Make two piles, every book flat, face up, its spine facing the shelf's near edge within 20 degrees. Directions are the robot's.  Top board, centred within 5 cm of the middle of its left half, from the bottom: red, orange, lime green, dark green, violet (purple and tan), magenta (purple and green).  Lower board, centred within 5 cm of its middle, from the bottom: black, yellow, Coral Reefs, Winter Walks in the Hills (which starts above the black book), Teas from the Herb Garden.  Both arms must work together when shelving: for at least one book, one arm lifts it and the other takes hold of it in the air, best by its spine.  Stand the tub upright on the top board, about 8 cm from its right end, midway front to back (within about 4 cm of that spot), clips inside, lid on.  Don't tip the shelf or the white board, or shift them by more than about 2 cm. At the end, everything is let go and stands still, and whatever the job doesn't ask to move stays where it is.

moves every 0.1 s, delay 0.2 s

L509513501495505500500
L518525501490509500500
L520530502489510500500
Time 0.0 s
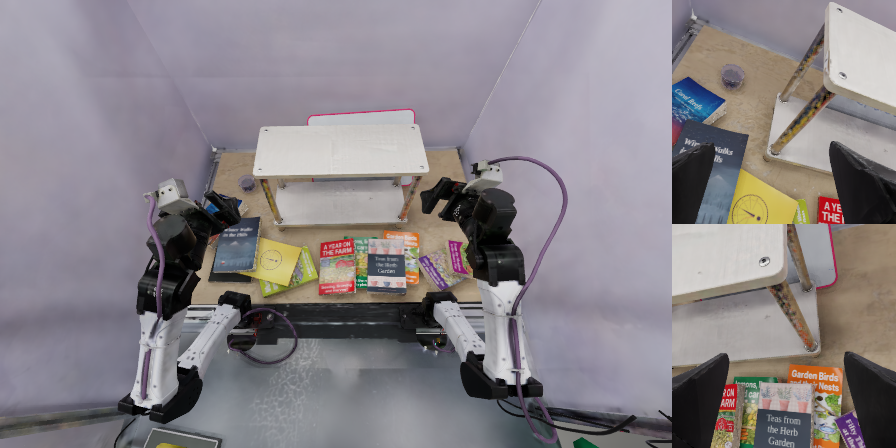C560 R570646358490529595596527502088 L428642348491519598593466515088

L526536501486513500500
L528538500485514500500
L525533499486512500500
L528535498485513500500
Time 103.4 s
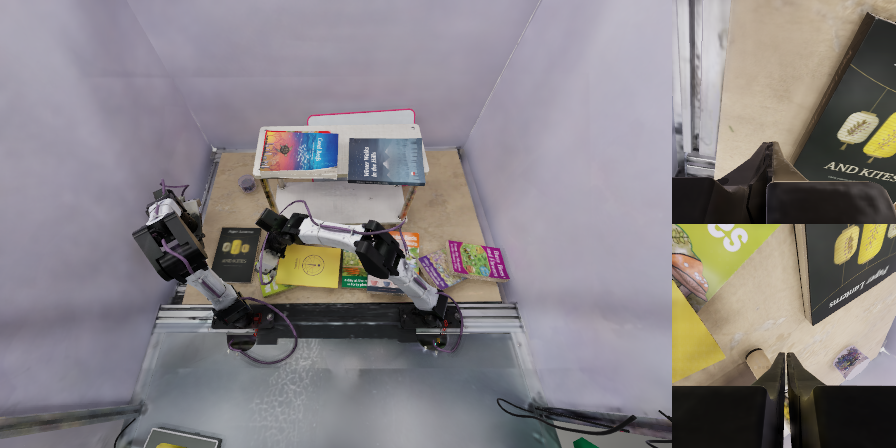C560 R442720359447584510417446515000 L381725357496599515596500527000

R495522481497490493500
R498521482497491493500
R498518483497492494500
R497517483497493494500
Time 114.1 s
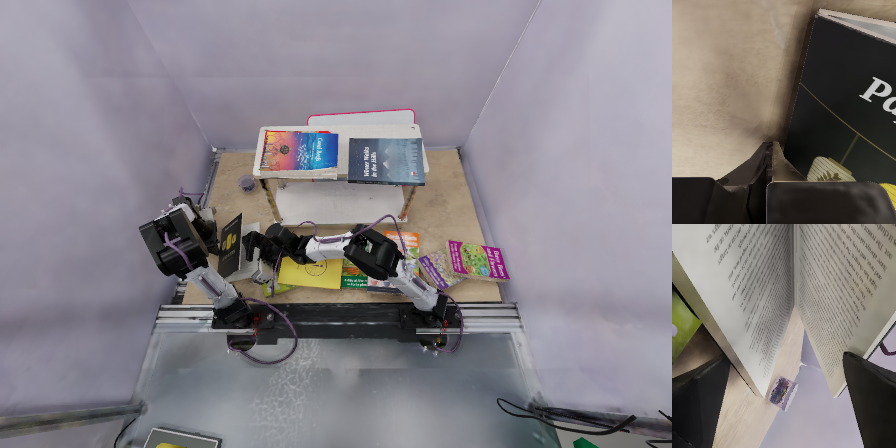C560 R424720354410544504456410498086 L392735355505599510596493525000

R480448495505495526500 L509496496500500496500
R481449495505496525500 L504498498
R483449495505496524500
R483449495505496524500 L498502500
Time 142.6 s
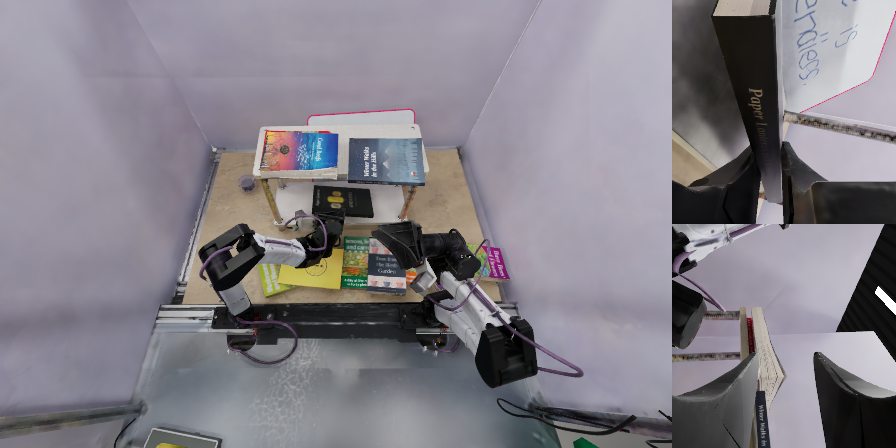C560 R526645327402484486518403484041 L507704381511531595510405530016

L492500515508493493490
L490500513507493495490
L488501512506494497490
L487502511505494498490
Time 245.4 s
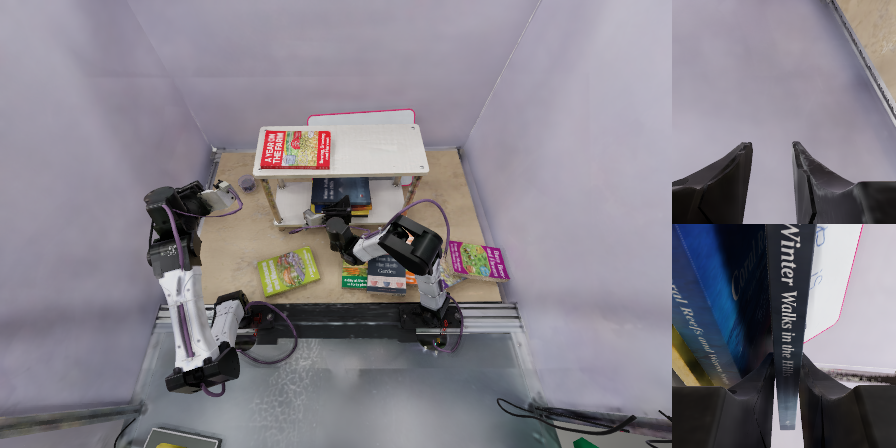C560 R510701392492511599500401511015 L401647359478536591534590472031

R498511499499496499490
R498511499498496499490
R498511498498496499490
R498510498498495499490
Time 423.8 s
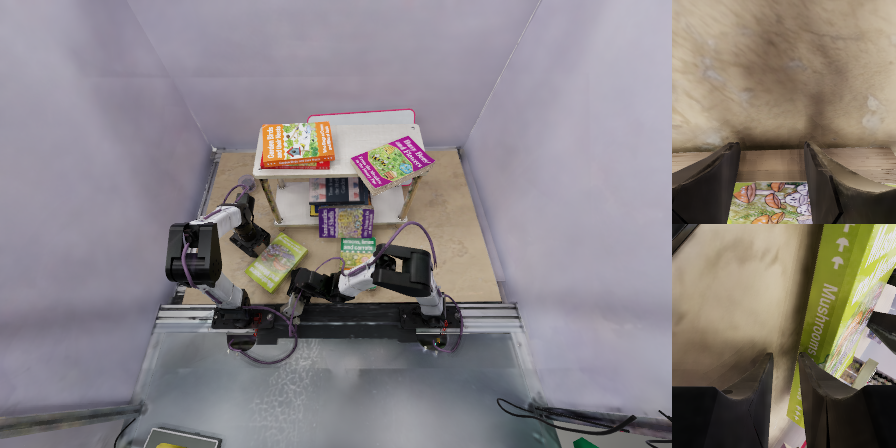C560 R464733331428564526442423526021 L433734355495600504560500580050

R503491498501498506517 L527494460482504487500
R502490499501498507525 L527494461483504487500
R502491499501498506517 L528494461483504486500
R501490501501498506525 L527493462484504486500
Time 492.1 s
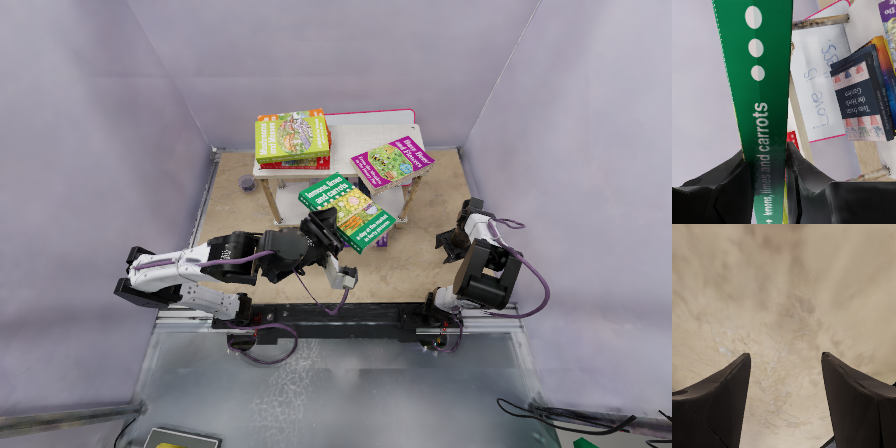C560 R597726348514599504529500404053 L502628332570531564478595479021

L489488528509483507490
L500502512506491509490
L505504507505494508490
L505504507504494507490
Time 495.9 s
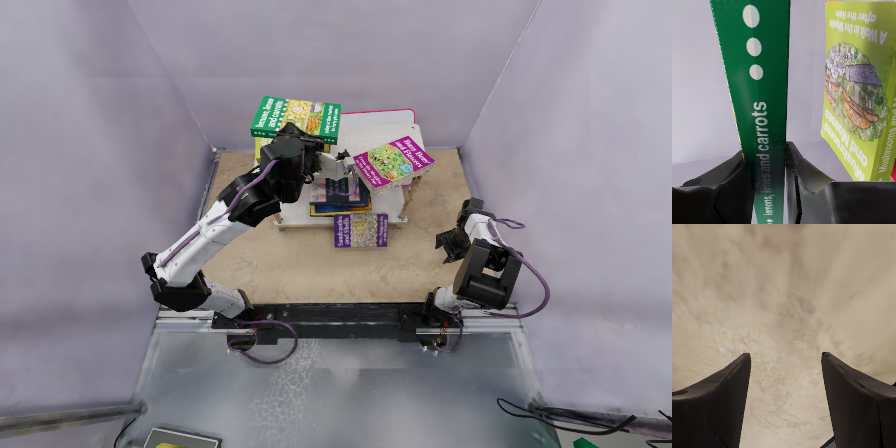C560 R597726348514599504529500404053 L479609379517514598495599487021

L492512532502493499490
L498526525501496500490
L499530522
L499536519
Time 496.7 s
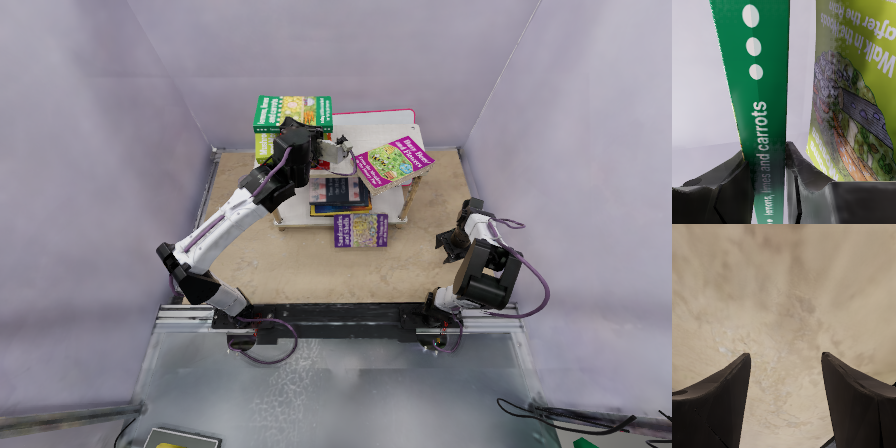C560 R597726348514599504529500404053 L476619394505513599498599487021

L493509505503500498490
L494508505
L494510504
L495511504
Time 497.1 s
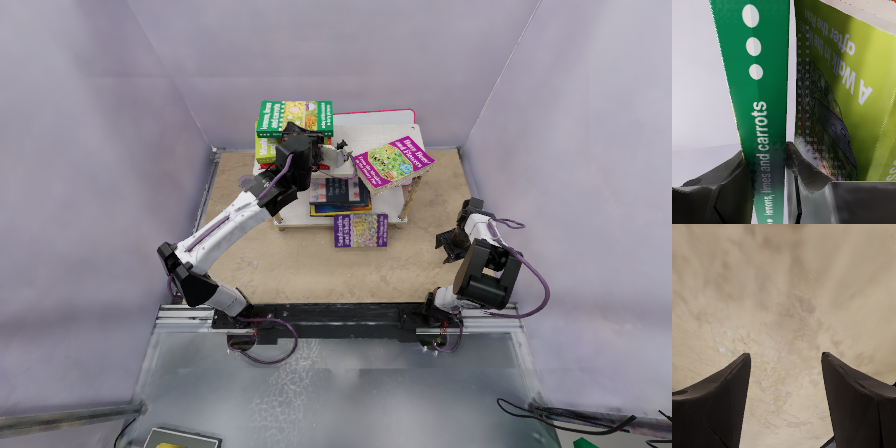C560 R597726348514599504529500404053 L476624395505511599499599489021

L495512505
L494511505
L494508504
L494506503
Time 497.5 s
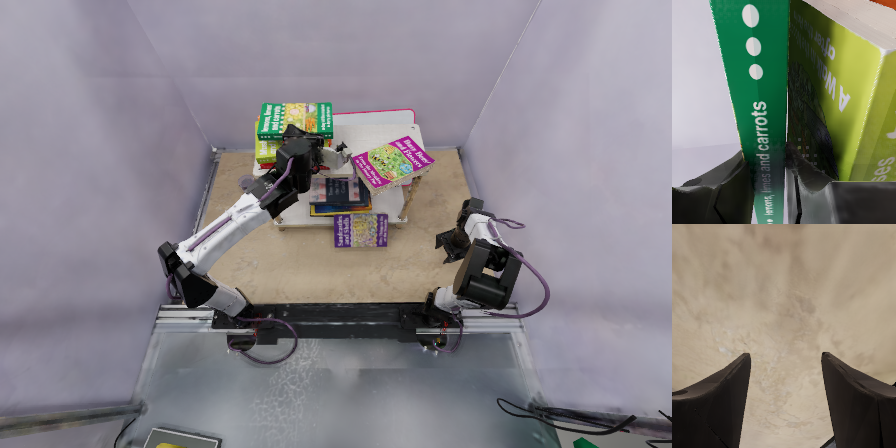C560 R597726348514599504529500404053 L476626396505511599500599489021

L494505502
L494505502
L493505501
L494505501
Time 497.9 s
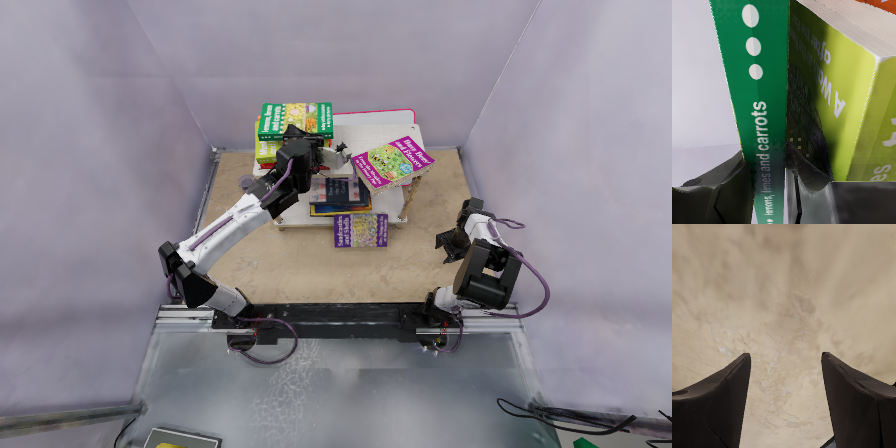C560 R597726348514599504529500404053 L476627396505510599501599490021

L496504501
L499504501
L501504501
L501504501
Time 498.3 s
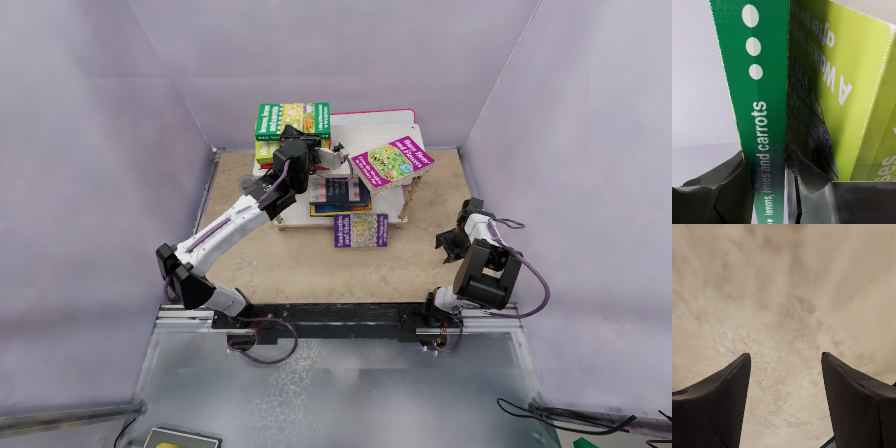C560 R597726348514599504529500404053 L474627396505509599500600491021

L501504501
L501503501
L501503501
L501503501
L501503501
L501503501
L501503501
L501503501
L501503501
L501503501
L501503501
L501503501
L501503501
L501503501
L501503501
L501503501
L501502501
L501502501
L501502501
L500501502492500501490
L500500504484500500490
L499498505478500500514
L498500503474500499506
L496502498472501499518
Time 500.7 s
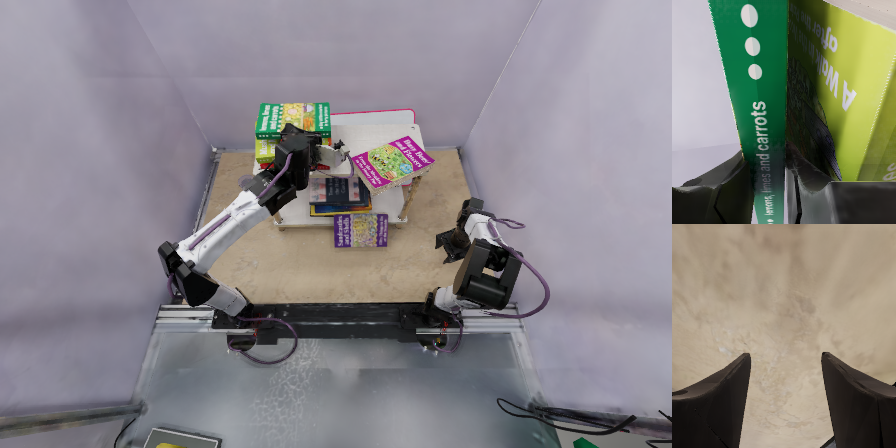C560 R597726348514599504529500404053 L474626398504516599500599484021

L495505494471501499510
L494512482476501501509
L494521470481501502500
L494525460486501504500
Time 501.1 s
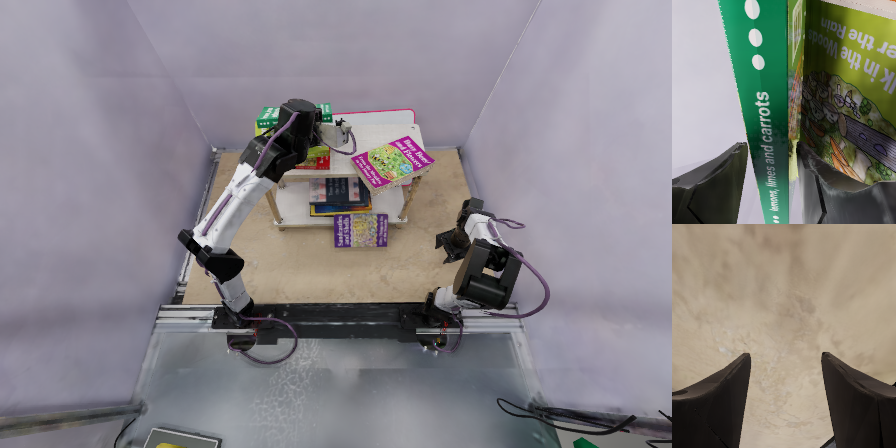C560 R597726348514599504529500404053 L475621403506534594503594466039

L494513457492500502500
L496500455497500499500
L495496456
L493497468
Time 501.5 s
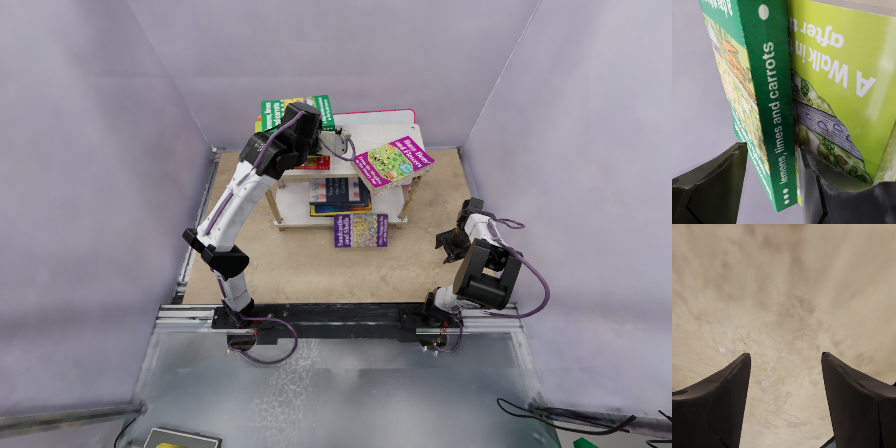C560 R597726348514599504529500404053 L475627395506547588499588453039

L492490466
L493482460499497500500
L494483464
L493486473
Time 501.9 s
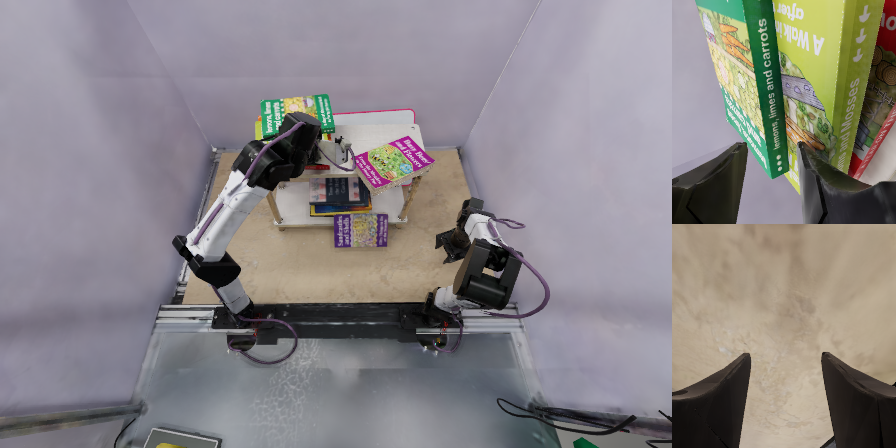C560 R597726348514599504529500404053 L475626388506547588500588453039

L490500486498497503500
L491505492497497504500
L494503493498497502500
L495502494499498502500
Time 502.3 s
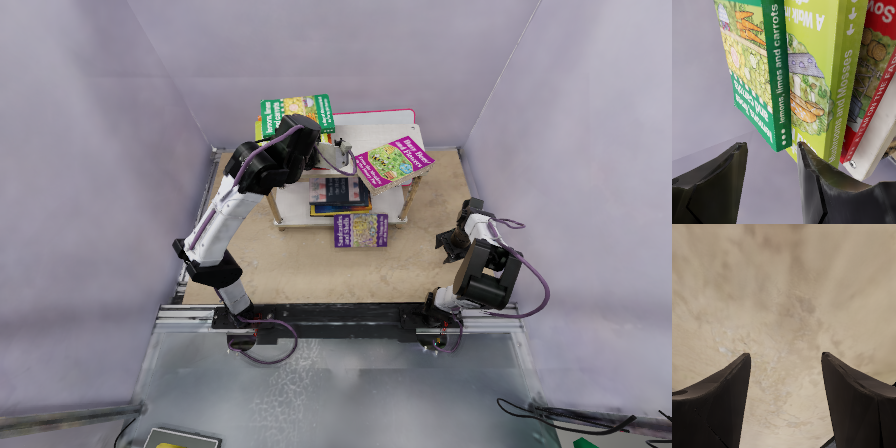C560 R597726348514599504529500404053 L475621381507546589501589454039

L496500495
L498499496
L500498496
L500498497
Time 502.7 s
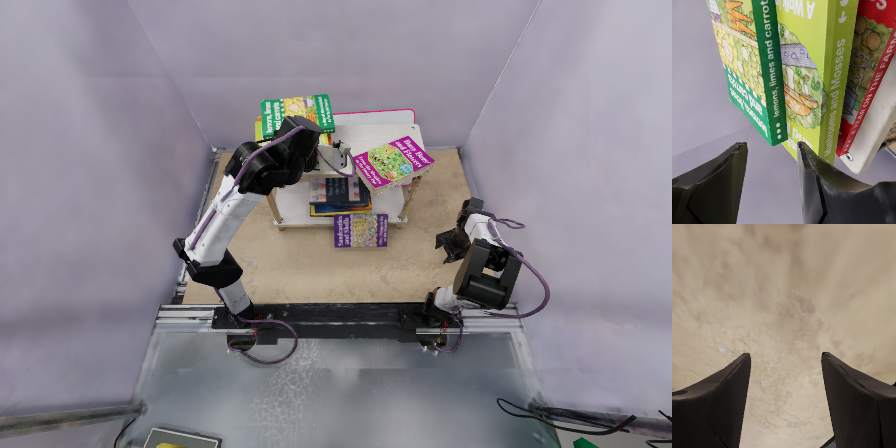C560 R597726348514599504529500404053 L474622381504547588500588453039

L499498498
L499498499
L499498500
L499498500
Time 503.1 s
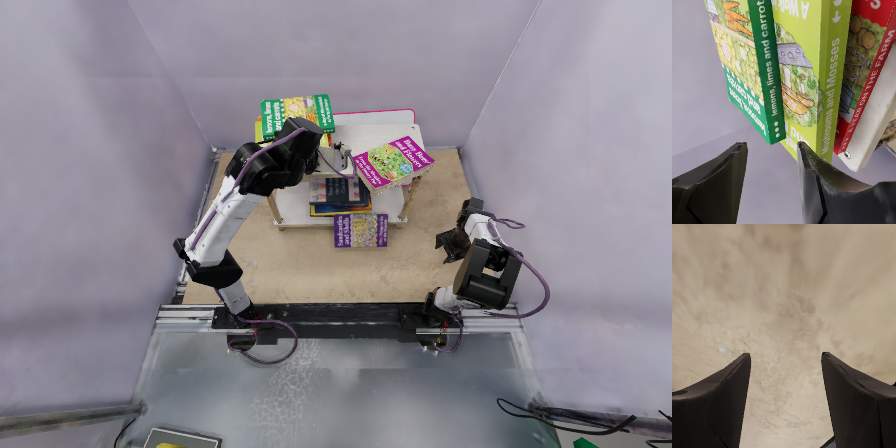C560 R597726348514599504529500404053 L474622380504547588500588453039

L499498500
L499498500
L499498500
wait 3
L501501501
L501501501
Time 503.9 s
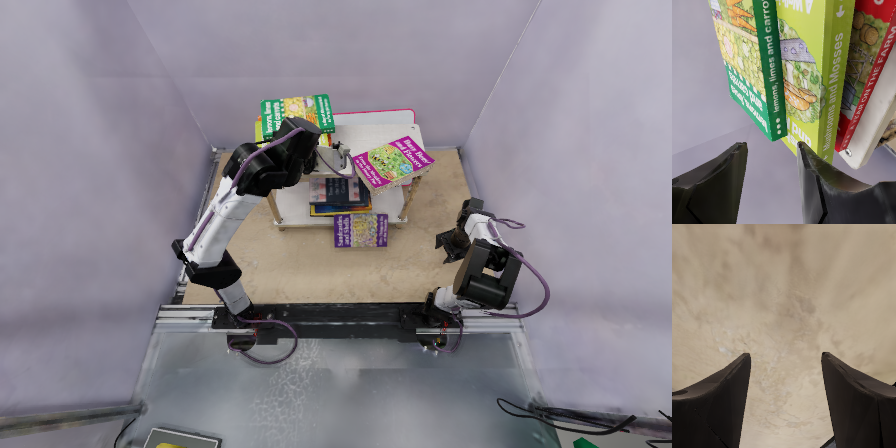C560 R597726348514599504529500404053 L474622379505547588500588453039

hold
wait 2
R496486503503495500500 L494498502498501494495
R491472507507491499500 L487496503496502488495
R488464510509488499500 L485495503496502485500
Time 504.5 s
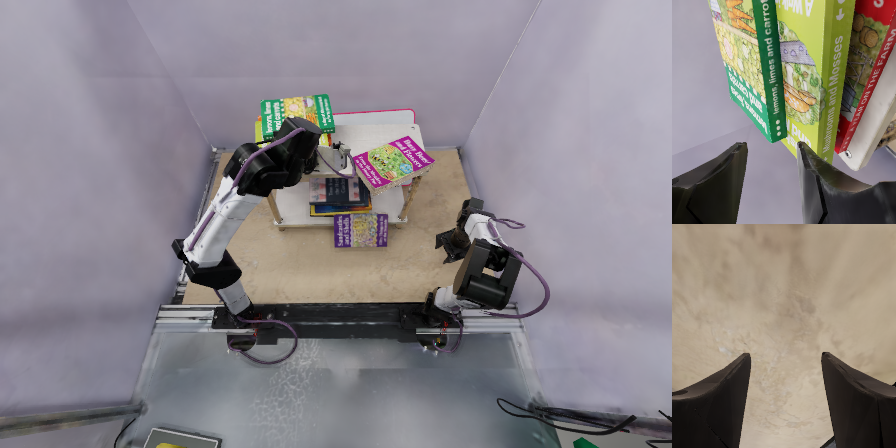C560 R597726348514599504529500404053 L474622380505547588501588453038

R486455514512485499492 L480492502495502481494
R485452515513483499492 L482491500495504478494
R485457512511484500494 L486492499495505478500
R484456510511483499500 L487496499494505478494
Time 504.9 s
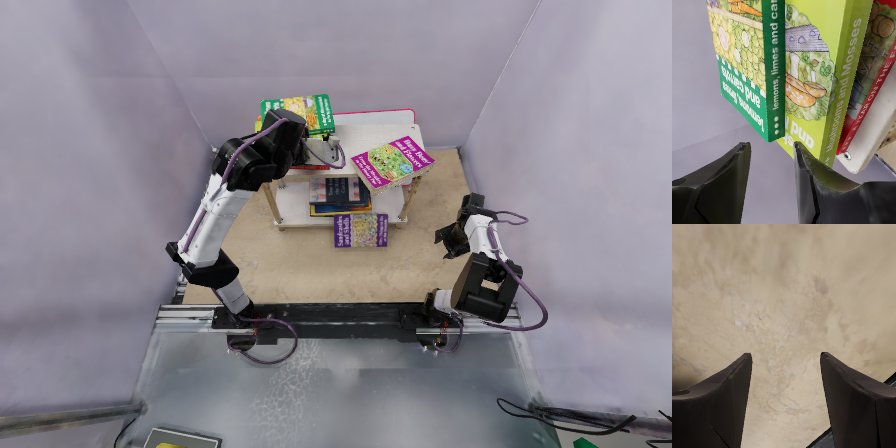C560 R594717350515598514538508408049 L469621382510549586510586450032

R483455510511482499500 L490497500494506478494
R484457510510483499500 L493498501494506479500
R483455510511482499492 L493498502494506478494
R483454510512482499492 L495498502494507477495
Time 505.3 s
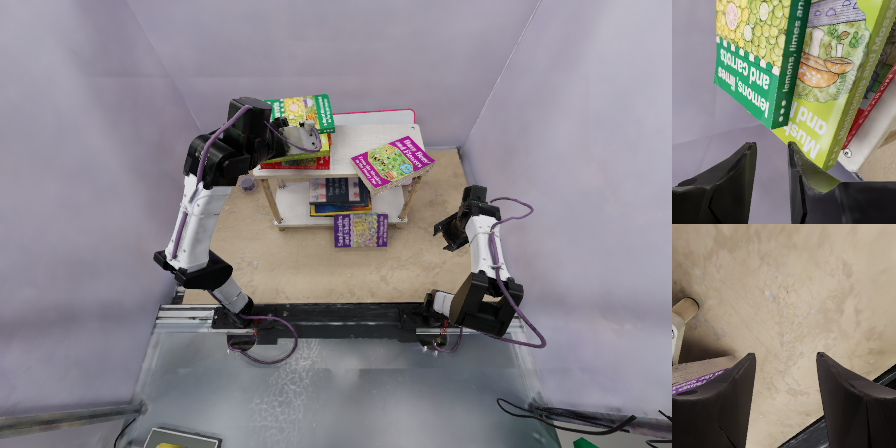C560 R589703353512595529552518417046 L460620383520550584528579446024

R483457508511483499494 L496497501495507478500
R482454509513483499500 L496495501495507477494
R482453509513482499500 L497495502495507477494
R483456509513483499500 L499498503495507478495
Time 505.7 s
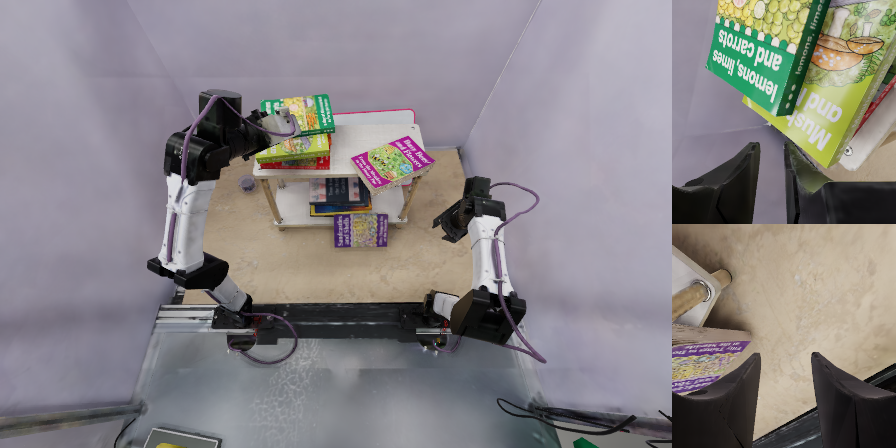C560 R585692355509592539562525426038 L455620385528550582539571442019

R482454509514482499493 L499498505495507477494
R481453509514482498493 L500498505495508476495
R481456508513483498494 L501497505495508478500
R480453509514482498495 L501498507494509477500
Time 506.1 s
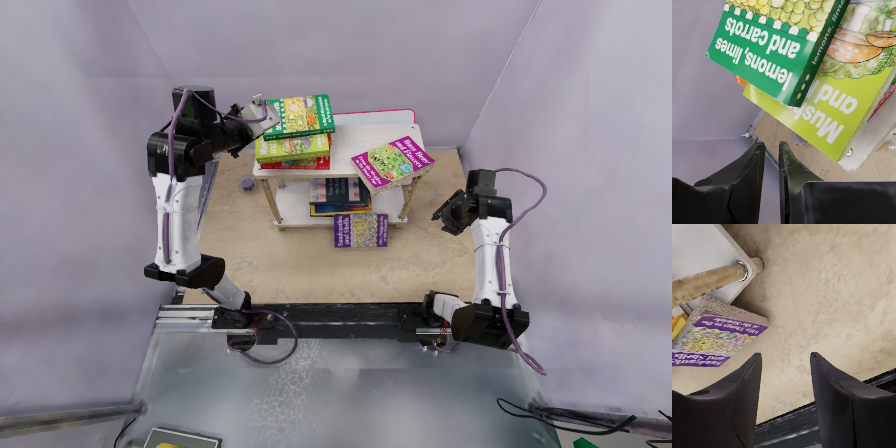C560 R580679357503586551573533440031 L449620387539547579553559439009

R480453509515482498500 L504499509494510477500
R482456509514483498500 L504501511494509478500
R480455510515482498500 L504505516492509478491
R479454510515482498500 L505510519491510477491
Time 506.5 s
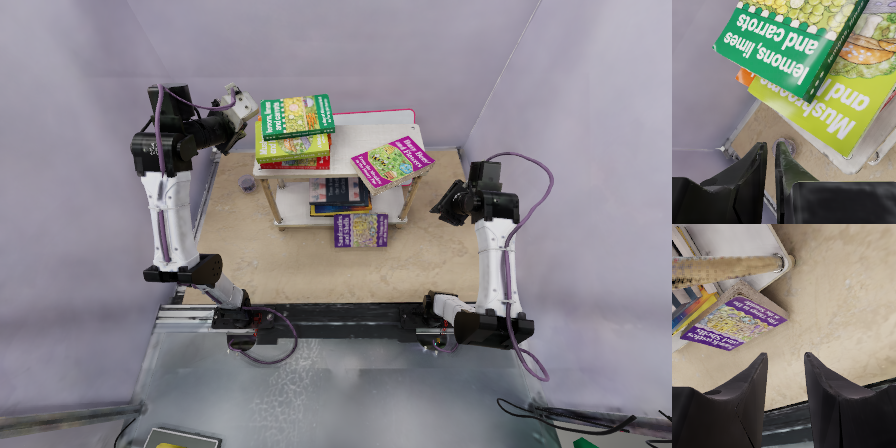C560 R575667359496579561581538456027 L445618388549541577562546436009

R480459510514483499500 L504510519491509479500
R479457513515482498492 L504512521490510478500
R477458514515481498492 L505510522491510477500
R478461514514483498494 L506510520491510479500
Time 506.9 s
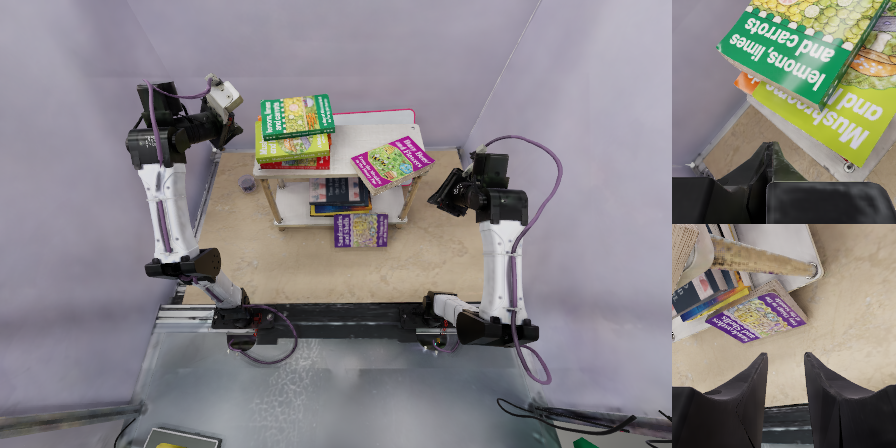C560 R570656360488572569587541472025 L443620393558536573566530431000

R476459516515482498500 L507513522490510478500
R475458517516481498500 L510512524489511477500
R478462517515483498500 L510511520490510480500
R475462520517481498493 L507508514493508485500
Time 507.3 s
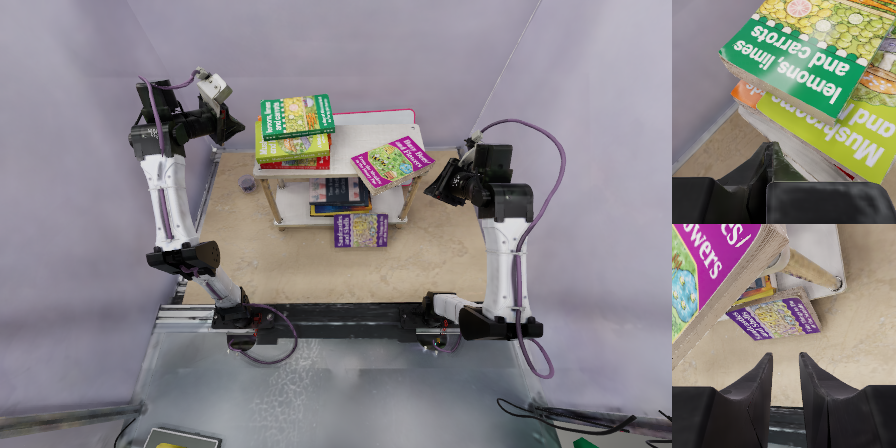C560 R564646363478565573590542490019 L443623399568530567566514426000

R473461523518480498493 L506505507495506490500
R475463522517483498494 L505502501497505494500
R472462528519482498500 L503500500498504495500
R470464531520481498500 L502501500498504496500
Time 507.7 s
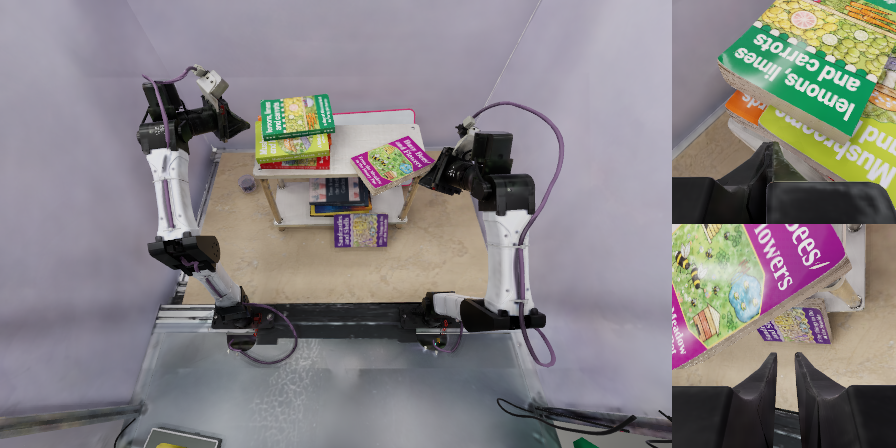C560 R559640366469559574591541505012 L444625403573526563565504424000

R473467529519483499500 L502502500497504497500
R470467533520482499495 L501503500497503497500
R467467534521481499495 L501504501497502498500
R468467532521482499500 L501503499
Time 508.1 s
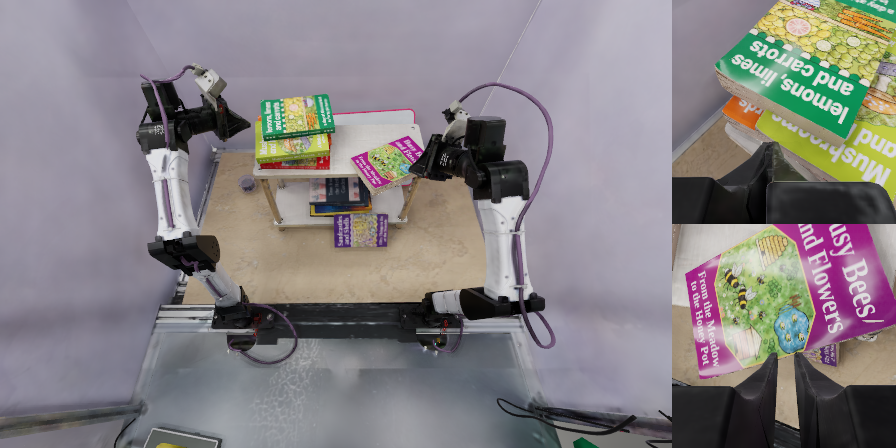C560 R551635372459553574590538522011 L445624402575524562563503422000

R466469534522481499496 L500500498
R465471535522481499500
R466470533521482500500
R463471536522481500500
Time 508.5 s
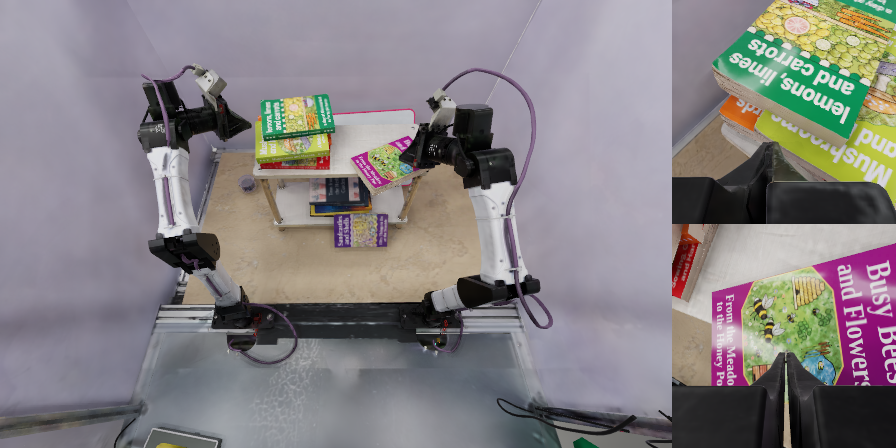C560 R543632380449547572586534539000 L445625403577524560562500421000

R462472536523481500500
R464473532522482500500
R462474533523481500500
R461474533524481500500
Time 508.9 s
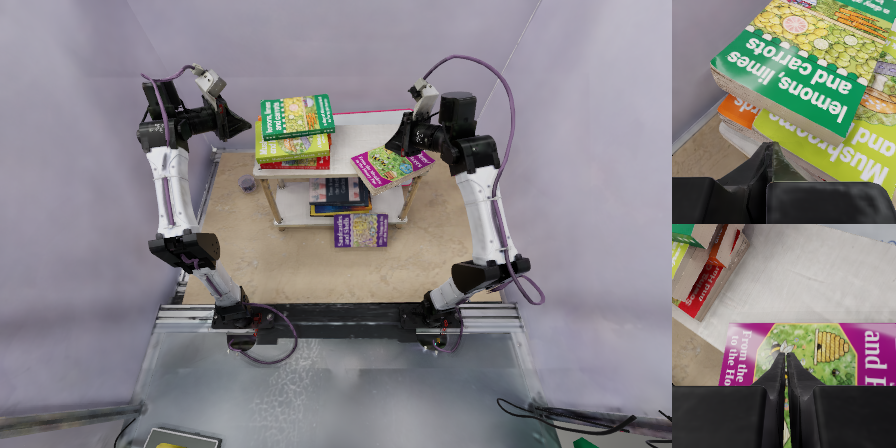C560 R534631389438540568579529555000 L445625402577524560562499421000

R464474530523482501500
R462477530524482501500
R464478528523482501500
R465477525523483502500
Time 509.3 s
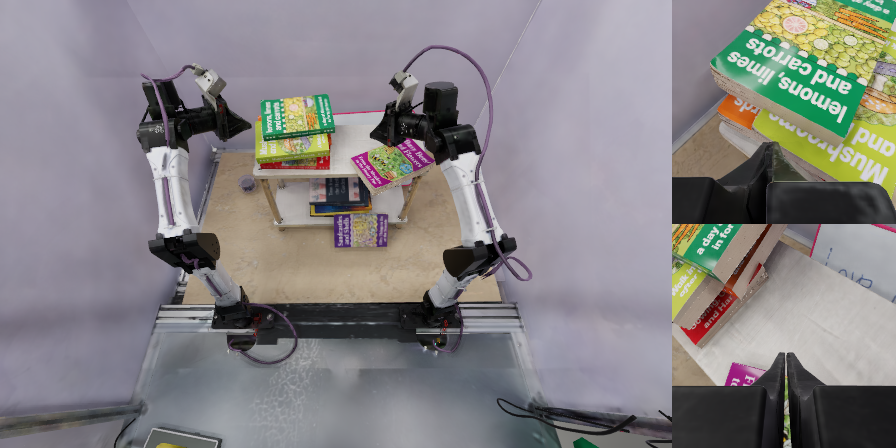C560 R525630398429533562570521568000 L445625402577524560562499421000

R473477519520486502500
R477479515518488502500
R480478512518489502500
R480478511517490503500
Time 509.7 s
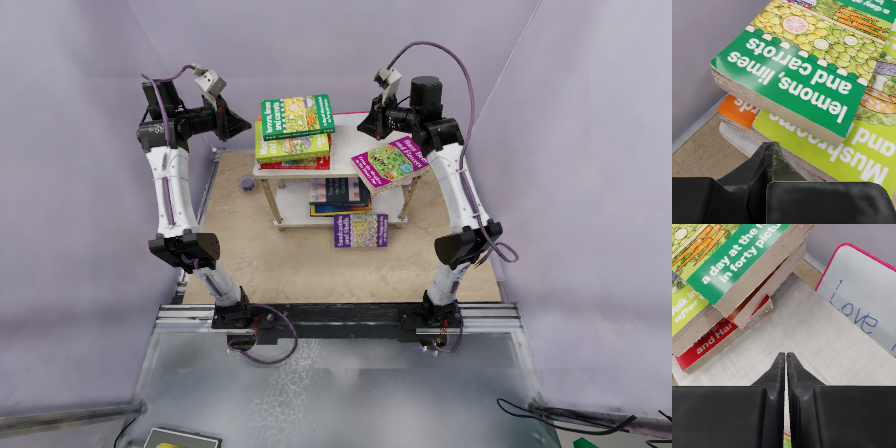C560 R516630405421527556560512579000 L445625402577524560562499421000

R480482511516490502500
R482483510514491502500
R484483510514492502500
R486483508513493502500
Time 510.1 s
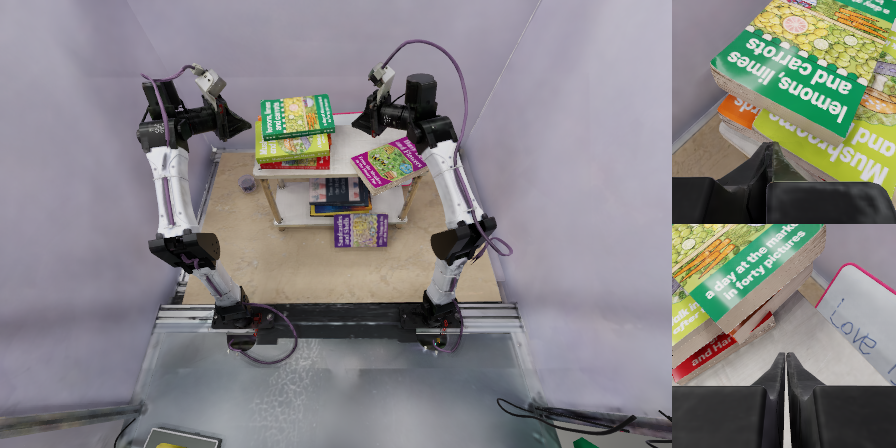C560 R512629408418523552555507583000 L445625402577524560562499421000

R486483507513493502500
R486483507513493502500
R488483506512494502500
R490485504510495502500
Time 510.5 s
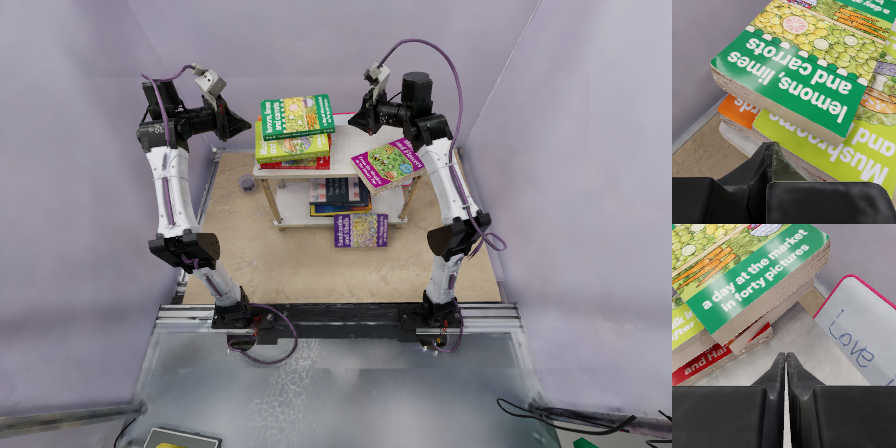C560 R510629410416521550552504585000 L445625402577524560562499421000

R493484503509496502500
R493484502509496503500
R494484501509496503500
R494486502508496502500
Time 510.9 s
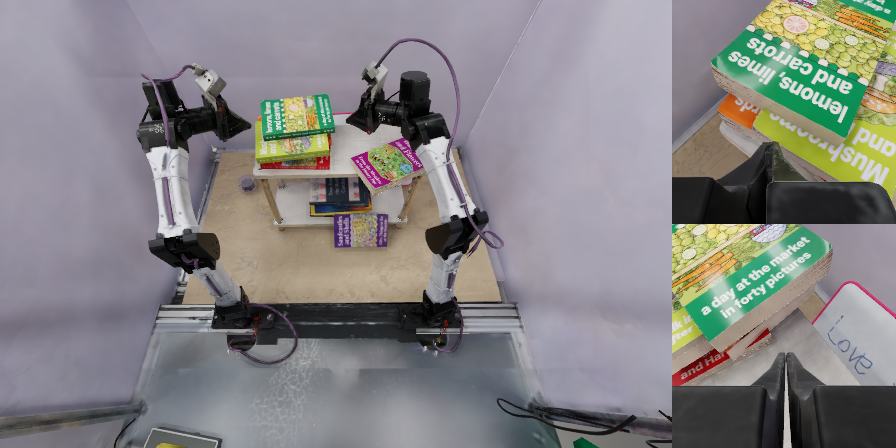C560 R509629411415520549551502586000 L445625402576524560562499421000

R495489502507497502500
R496492501505498501500
R497496501
R499500500
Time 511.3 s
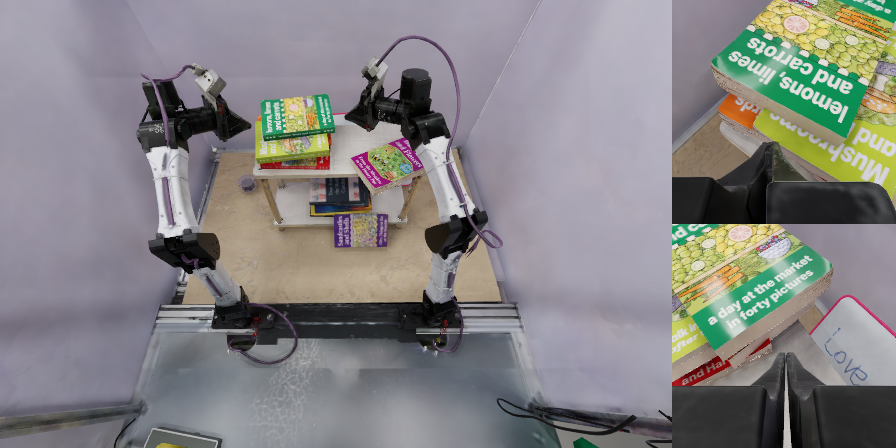C560 R508626411414516548548498588000 L445625402576524560562499421000

hold
R501502501
R501503500
R501503500
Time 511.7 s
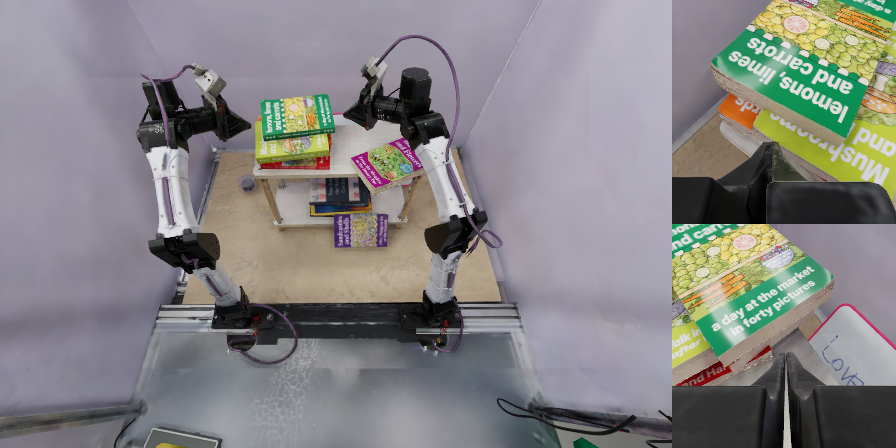C560 R507625411413514547547496588000 L445625402576524560562499421000

R501503500
R501503500
R501503500
R501503500
R501503501
R501503500
R501503500
R501503500
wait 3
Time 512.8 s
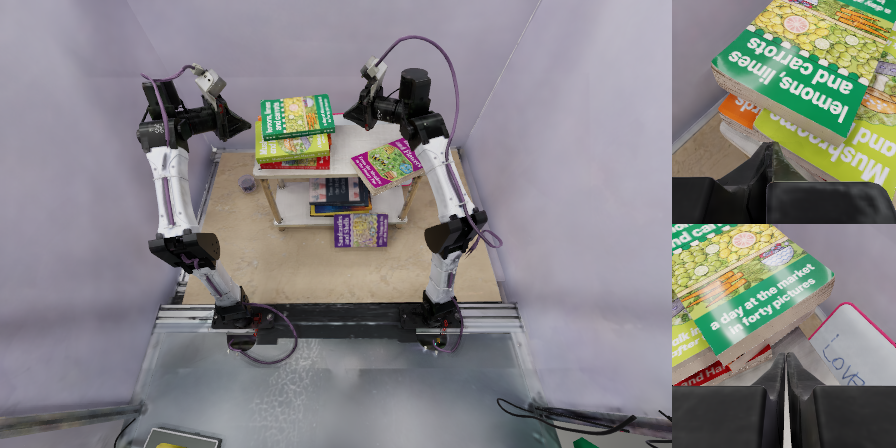C560 R507626411413514547547496588000 L445625402576524560562499421000

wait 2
R494501500 L506502501
R488503500 L511504502500499500500
R482505500500499500500 L516507503
R478506500 L520510501
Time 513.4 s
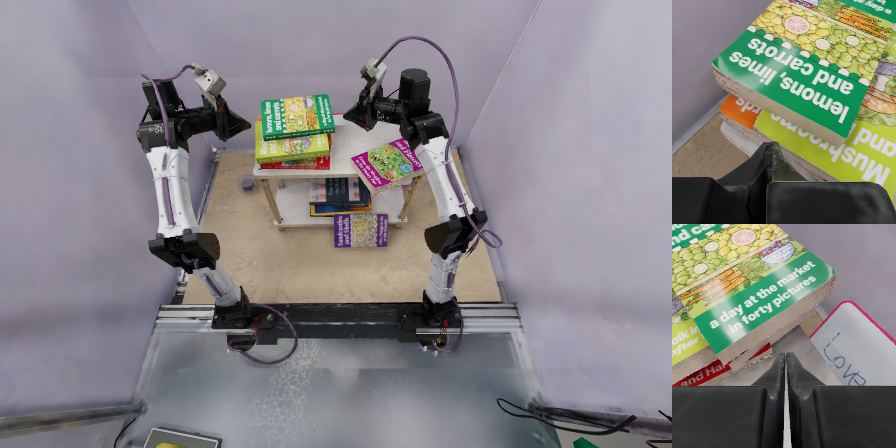C560 R507626411413515547547497588000 L445625403576524561563501422000

R480503499501497501500 L523503495500501499500
R482503499501496502500 L521495490502503498500
R483502498500495502500 L522492487501505498500
R483501496500495503500 L525492486501508497500
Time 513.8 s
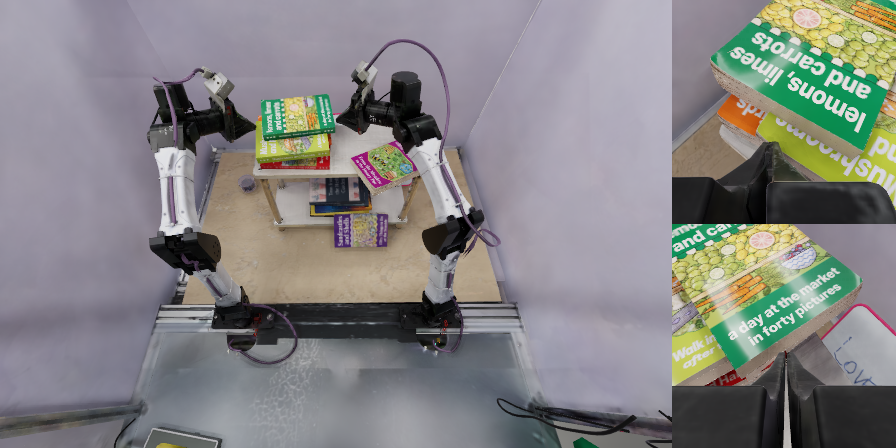C560 R501628409412516544545497589000 L447629406574525562564500424000

R485499497500495502500 L525492486501508497500
R487498497500496503500 L524492485501508497500
R489498492500496502500 L523493481500508497500
R490498486500496502500 L520496476499507497500
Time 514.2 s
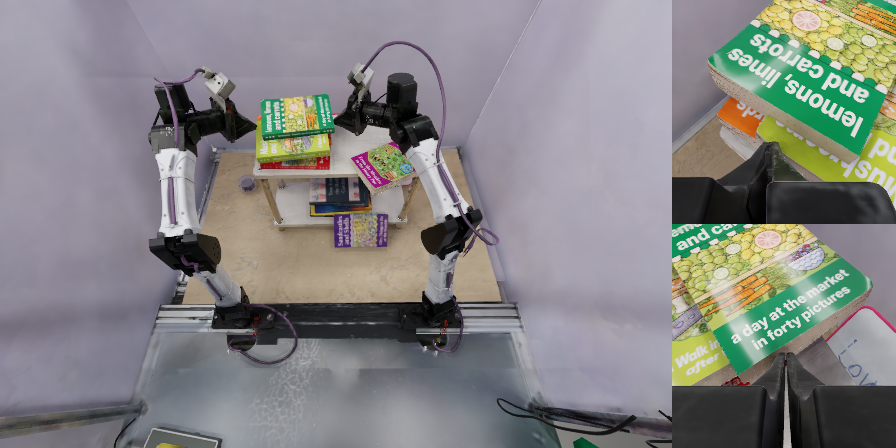C560 R500628408411516543544497590000 L448628406574524563564501423000

R490499480500497502500 L513497474499505498500
R491494474501497503500 L509497473499504498500
R492484476503497504500 L508496477500504498500
R495474479506498505500 L507498479499504498500
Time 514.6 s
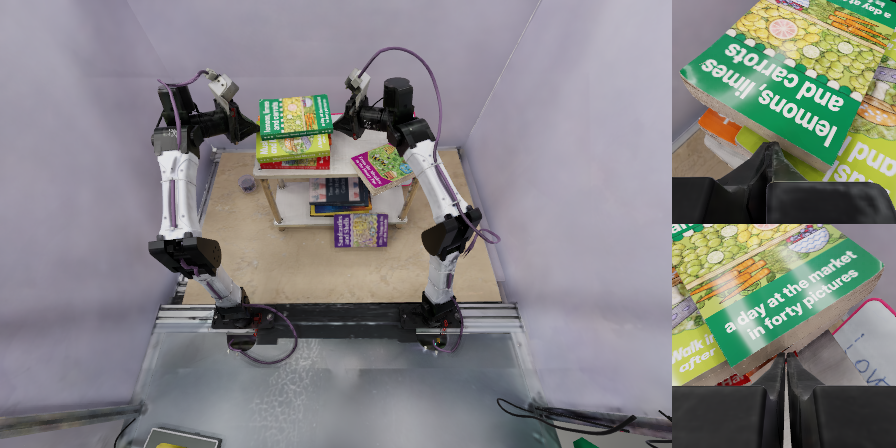C560 R498634407411519542543500590000 L451628403576524560562500421000

R496472481507498506500 L507500480499504498500
R496475480506498505500 L508500480499504498500
R496474482506498505500 L508500481499504498500
R496473483506498505500 L507498481500504498500
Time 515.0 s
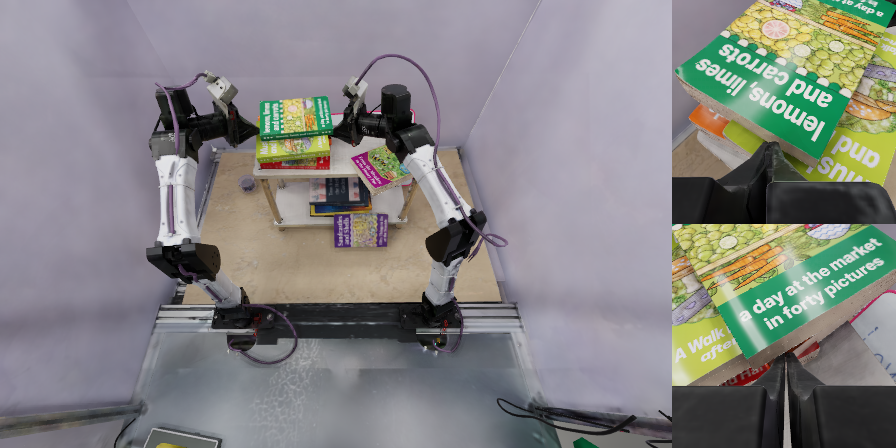C560 R498635403411520541542501591000 L451628400576524560562500421000

R496474483506499505500 L507499482499505498500
R496476482506499505500 L507500481499505498500
R496475481506499505500 L507500481499505498500
R497474485506498506500 L507500481499505498500
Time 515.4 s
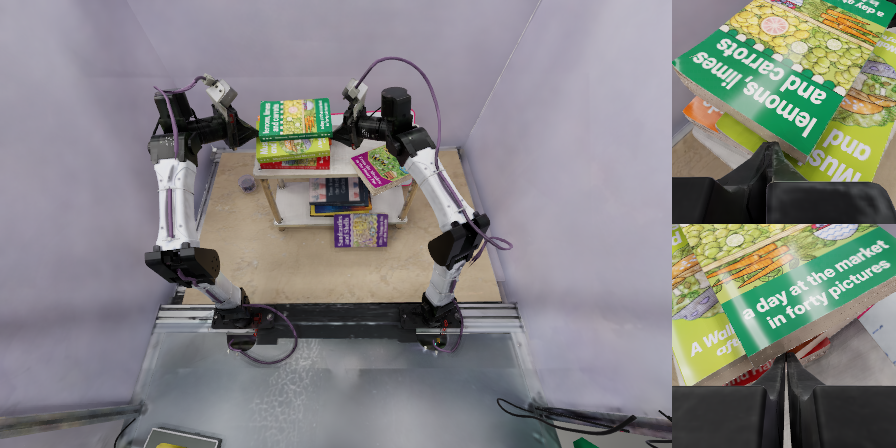C560 R498635400411520541542501591000 L451628398576523560562500422000

R497474489506498506500 L508499483499505498500
R497474492506499506500 L508499485499505498500
R497475492506499505500 L508500486499505498500
R497475492506499505500 L508501487499505498500
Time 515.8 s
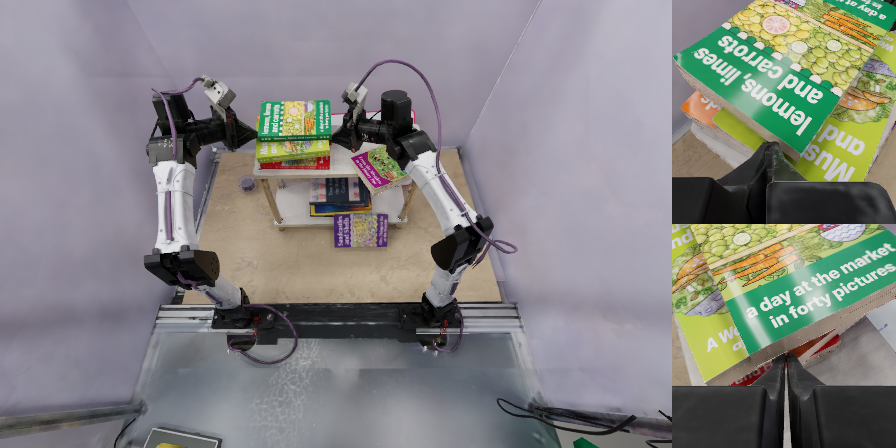C560 R497635398411520541542501591000 L451628396576523561562500422000

R497476492506498505500 L508501487499505498500
R497476492506498505500 L508500488499504498500
R498479493505498504500 L507499491499504499500
R498485495504498503500 L505500494499503499500
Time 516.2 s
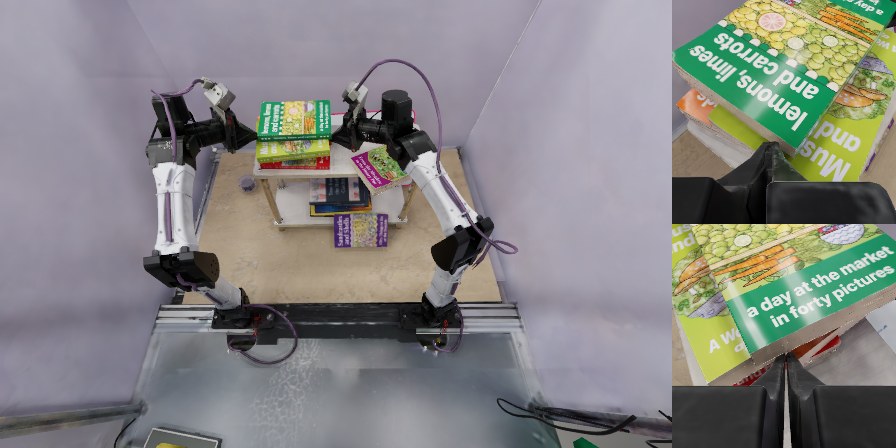C560 R497633398411518542542500591000 L451628395577523560562499421000

R497492497502498502500 L505501497
R497498498 L504502498
R497501499 L503502498
R497502498 L503502498
